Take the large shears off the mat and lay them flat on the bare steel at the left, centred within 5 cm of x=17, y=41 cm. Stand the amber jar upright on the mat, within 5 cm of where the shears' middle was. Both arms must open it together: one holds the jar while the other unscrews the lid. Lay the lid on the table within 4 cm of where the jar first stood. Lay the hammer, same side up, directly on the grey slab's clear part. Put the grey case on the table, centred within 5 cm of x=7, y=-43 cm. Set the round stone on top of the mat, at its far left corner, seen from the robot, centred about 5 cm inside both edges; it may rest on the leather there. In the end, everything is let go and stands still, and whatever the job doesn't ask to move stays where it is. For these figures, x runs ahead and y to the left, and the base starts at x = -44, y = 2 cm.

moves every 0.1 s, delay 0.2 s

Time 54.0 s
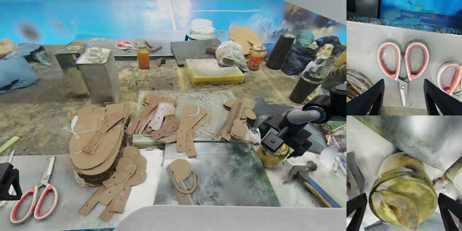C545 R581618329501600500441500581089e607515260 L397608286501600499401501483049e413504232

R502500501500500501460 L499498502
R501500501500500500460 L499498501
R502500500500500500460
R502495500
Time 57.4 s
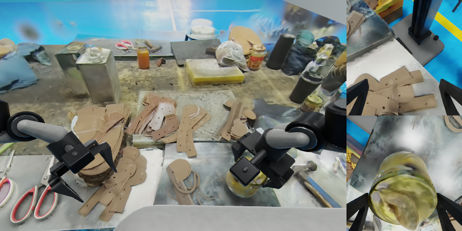C545 R545607299492600499441496581083e606507249 L458602291557572460441502419088e414507253

R502507504 L560502506489478480500e494520514
R502502505 L559502505490478480500e494524515
R503502502 L558501507492478480500
R503502502 L557502507493479480500
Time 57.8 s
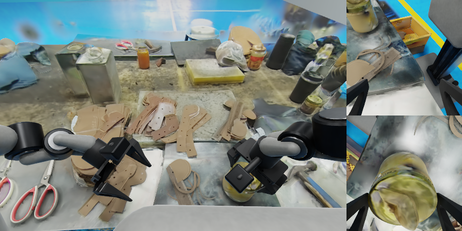C545 R545610299491600499440496580083e605508252 L483601294584547473468503405088e413515260

R503502502 L559501507495479479500
R503502502e495493503 L559501506497479478500
R502502501e494492503 L559506505498485483500
L561512504498490488500
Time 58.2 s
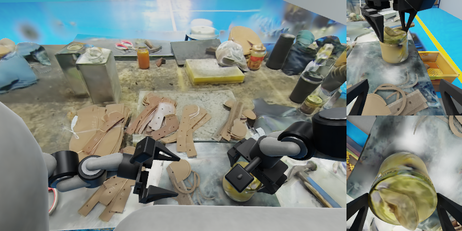C545 R545611300491600500441495581083e605508253 L505601297598519499499502400088e414528269

L551523504499495494500
L540533501e518549518
L520533502e511535507
L508524499
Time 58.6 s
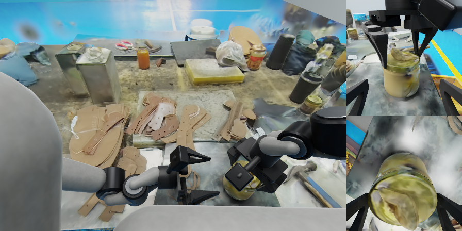C545 R545611300492600500441495581083e604506254 L525608299600508506506502400088e419545279

L501515499
Re496494501 L499508502
Re496494501 L501501501
hold
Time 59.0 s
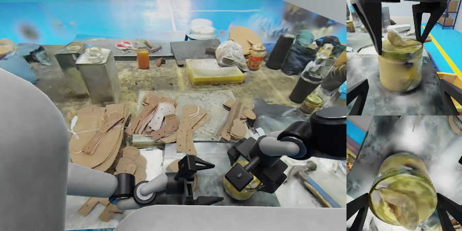C545 R545611300492600500441495581083e603506254 L527614298599508506506500400088e421553280

L500502501
hold
hold
hold
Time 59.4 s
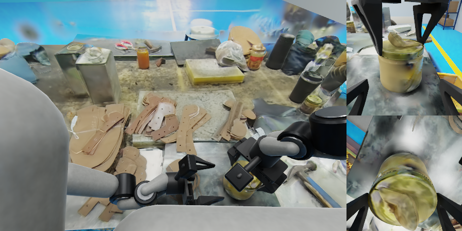C545 R545611300492600500441495581083e603505254 L527614298599508507507500400088e422553280

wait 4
L506500501
L511500503
L522501505
L529502508
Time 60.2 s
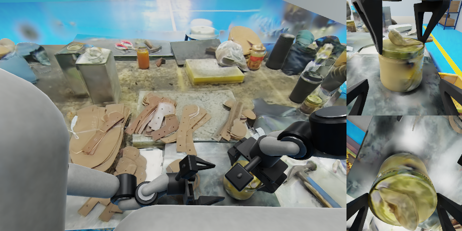C545 R545611300492600500441495581083e603505254 L529615298599508507507500400088e423555281

L531501506
L528500504
L521501503
L516500503
